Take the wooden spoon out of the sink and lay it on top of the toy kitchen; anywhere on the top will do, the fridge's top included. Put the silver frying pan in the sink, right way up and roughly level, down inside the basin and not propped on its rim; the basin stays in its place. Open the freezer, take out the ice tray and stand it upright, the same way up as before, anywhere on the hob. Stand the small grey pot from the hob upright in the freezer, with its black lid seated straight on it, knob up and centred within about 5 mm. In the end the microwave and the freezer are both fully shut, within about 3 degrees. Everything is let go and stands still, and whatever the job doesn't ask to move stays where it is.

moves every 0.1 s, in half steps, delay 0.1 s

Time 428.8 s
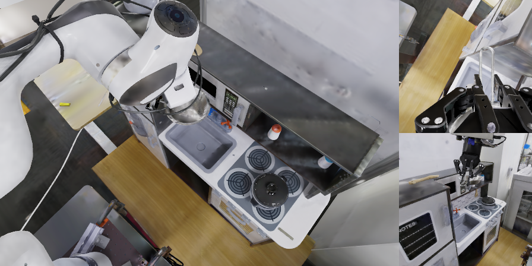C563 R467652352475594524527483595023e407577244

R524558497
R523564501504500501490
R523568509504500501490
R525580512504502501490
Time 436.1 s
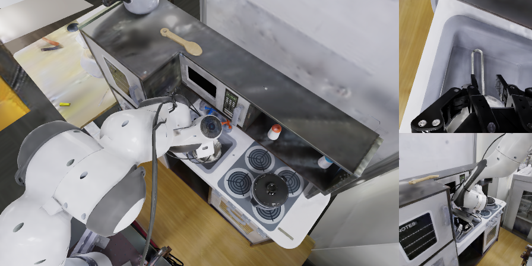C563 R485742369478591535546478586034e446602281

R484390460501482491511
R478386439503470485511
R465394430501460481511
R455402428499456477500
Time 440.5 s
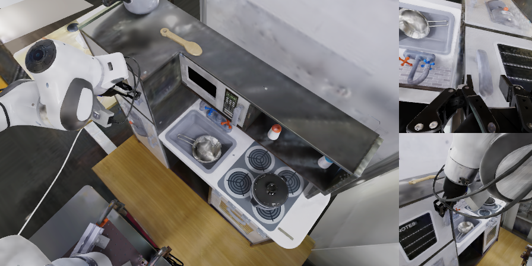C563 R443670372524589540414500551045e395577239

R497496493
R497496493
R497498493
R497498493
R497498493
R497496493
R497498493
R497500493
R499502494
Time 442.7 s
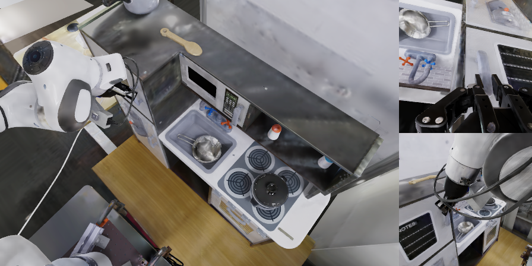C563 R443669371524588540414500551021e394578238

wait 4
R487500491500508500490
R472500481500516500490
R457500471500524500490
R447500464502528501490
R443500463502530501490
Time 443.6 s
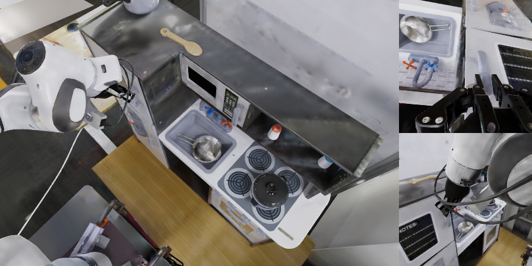C563 R439669368527589537419501558021e391578236

R442500465502528501490
R442500468500528500490
R443500471501528498490
R443500473501526498490
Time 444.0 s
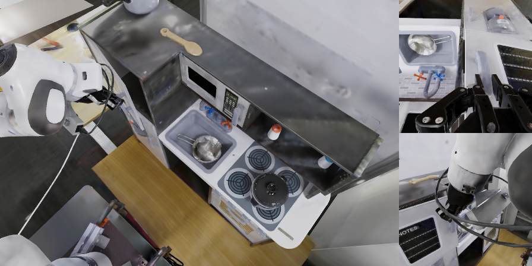C563 R431669363532589533428500570021e385580231

R444500476501526498490
R461500483501518498524
R477498491501510498524
R475478480498494503524
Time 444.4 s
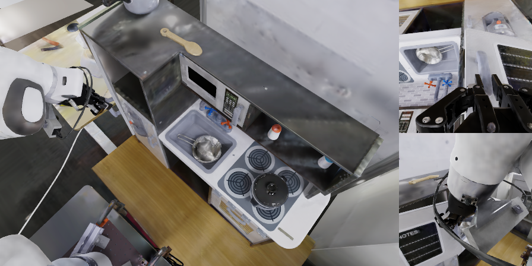C563 R425669360536588530436500577024e381581228

R467460463493484507517
R486440435488472514460
R506428412485464519460
R542436427488462518460
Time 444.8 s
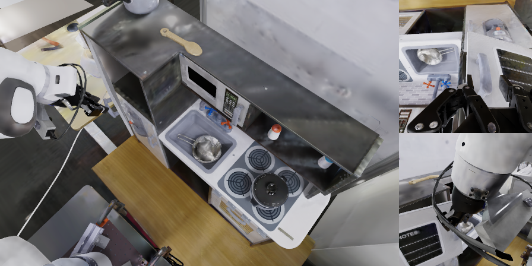C563 R423663354531591528429503570029e381583222

R564454449489464519471
R567476473492468519486
R562496508492468519500
R554502542492470519500
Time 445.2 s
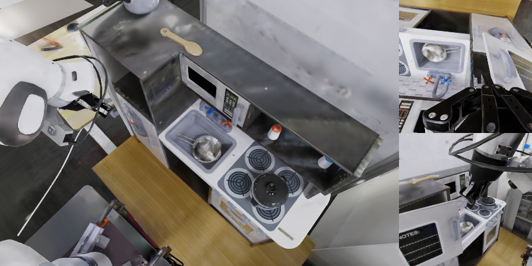C563 R436656347522593528418502558000e386583216

R538504558492474519500
R499508579491476520500
R465510590490476522500
R452508581492480519500
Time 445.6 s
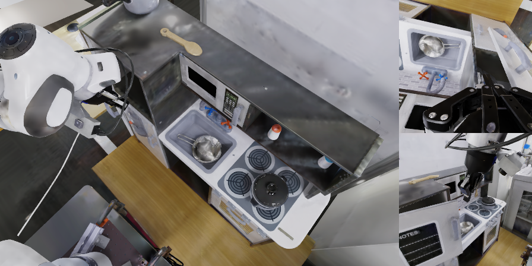C563 R441656352516595527413500549000e391580222

R434506579492482519500
R426504573493482517500
R425502567493484517500
R417502569493484517500
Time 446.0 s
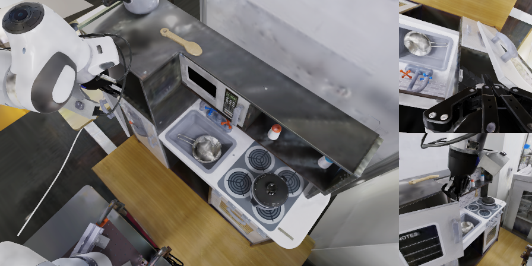C563 R434656362510596525410498543000e396578231

R416502571493484517500
R422504568493486517500
R418506570492486519500
R416506571490486518500
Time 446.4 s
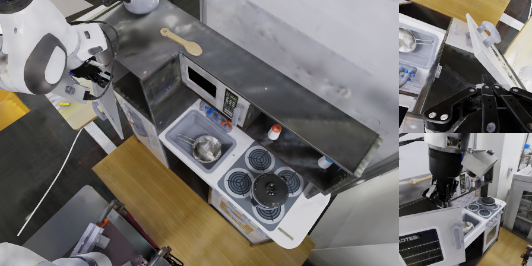C563 R424656370505597524407496536000e399577237

R421506567490488518500
R417506569489488519500
R413506571489486519500
R430506556490490518500
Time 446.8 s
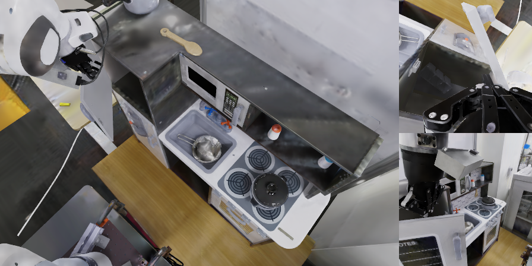C563 R414656378500598520405494529000e401577246

R430506556490490518500
R433504551490490518500
R433504549490490518500
R444504539492492516500
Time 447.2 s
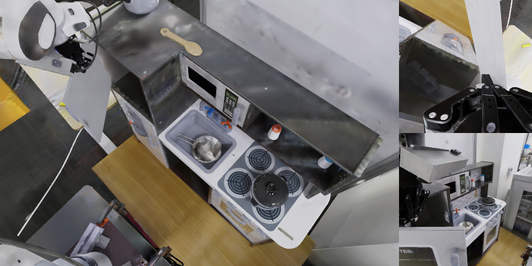C563 R406656384496599517403492524000e404578254

R449504536493494514500
R454504532493494514500
R456504528493494514500
R460504526494496513500
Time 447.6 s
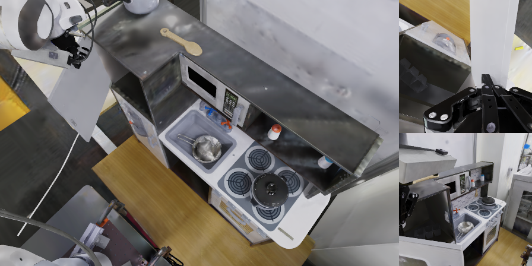C563 R401656388493599514403490521000e405579259

R461504525494496513500
R463504523492496512500
R463504523492496512500
R464504524492496512500
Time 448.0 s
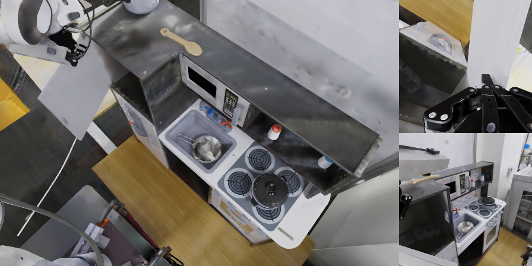C563 R398656390491599512402489519000e406580262

R469504520495496511500
R474506516496498509500
R479506513496498509500
R482504509497500508500
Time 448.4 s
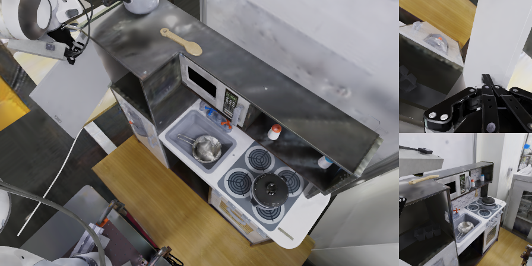C563 R396656392489599511402488517000e407581265

R483504508497500508500
R483504508497500508500
R483504508497500508500
R486504507497500508500
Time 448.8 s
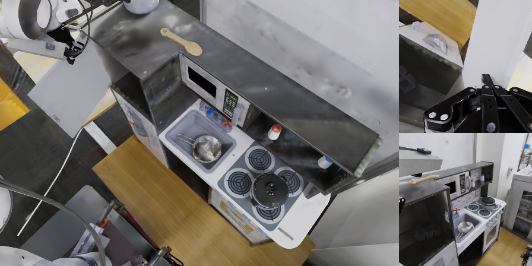C563 R395656392488599510402486517000e407581266

R489502505
R496500502
hold
R502498497
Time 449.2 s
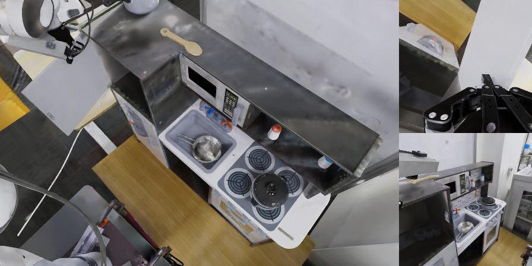C563 R394657393485598509403484518000e408582267

R502498497
R502498497
R502498497
R502498497
R502498497
R502498497
R502498497
R525506478
R547512459
R549514456
R566510446498498499532
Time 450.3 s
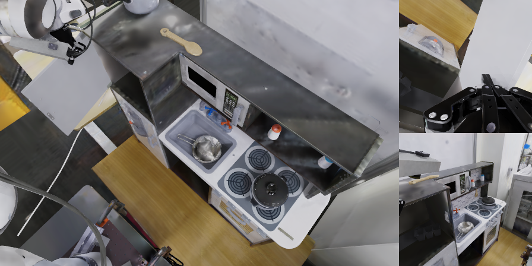C563 R397658391485598509403484518000e408581265

R574504441497498498532
R579500438496498499532
R589500444501504498520
R593502452508510496508
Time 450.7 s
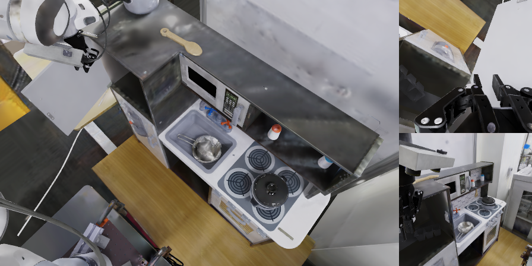C563 R408657384485599507403484518032e407580260

R583518467518518491500
R570530482527526485500
R553542490534530482500
R543548490533534479500
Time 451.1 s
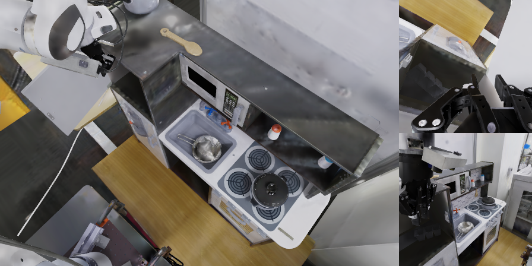C563 R420660383491598518405486526032e406578254

R540548491533536476500
R540546491534536472500
R539544495533536469500
R537544496533534469500
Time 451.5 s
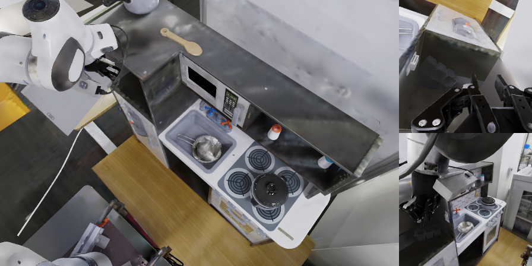C563 R425667385505593535410490542032e403577249

R536544500532534471500
R535546505530532470500
R534546511529530471500
R521536512523520480500
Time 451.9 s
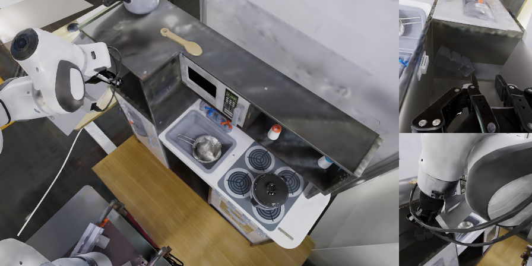C563 R431673386528585545418497557032e402577249

R514538519521516483500
R509530523515510488500
R508538534516512487500
R503532538517508490500
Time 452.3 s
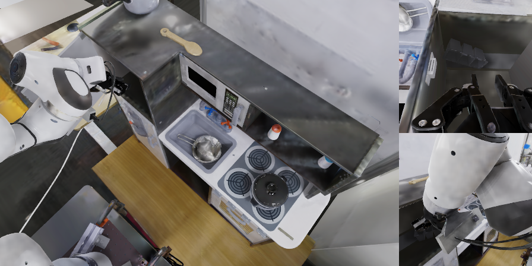C563 R434678386541577549424500565032e403578253

R509546550520512485500
R511558566521510483500
R510566574521510483500
R504568580518506488500
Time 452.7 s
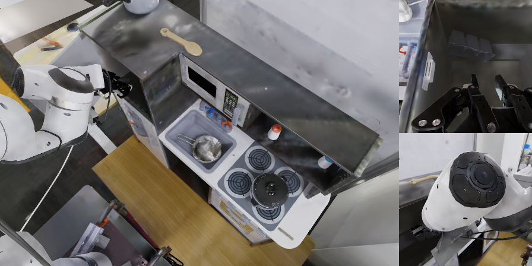C563 R438683391554566552430502571032e409580260

R495560572513502492500
R488552564511498495500
R484540555508494496500
R485532548507494497500
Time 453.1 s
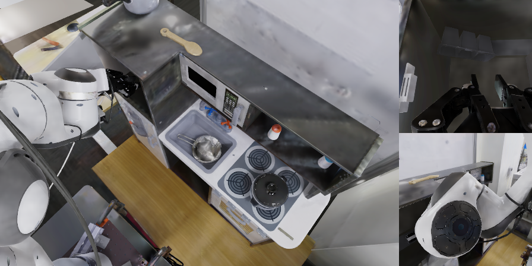C563 R440691399559561553432501573032e418584271

R485526540507494497500
R485524536507494497500
R486524531507492497500
R484524530506492499500
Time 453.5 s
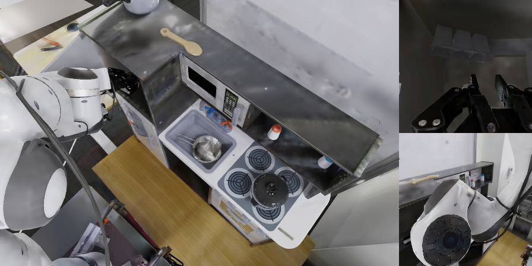C563 R441693403560559554432501573032e421587275

R484524528506492499500
R484524528504494498500
R481522524504494498500
R481518521503494499500
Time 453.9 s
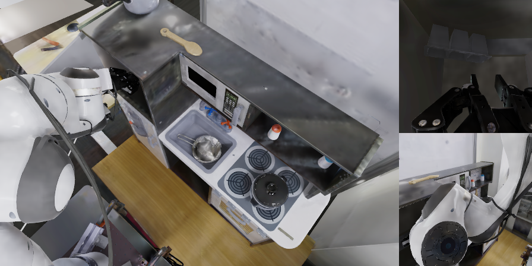C563 R441695405561557555432502573032e423588277

R480514515504494501500
R481512514504492501500
R482510512504492501500
R483512510502492501500
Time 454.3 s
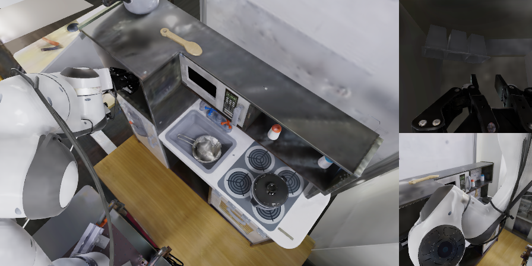C563 R441695406561557555432501573032e423589278

R483512508
R487510505
R491504506
R498500503
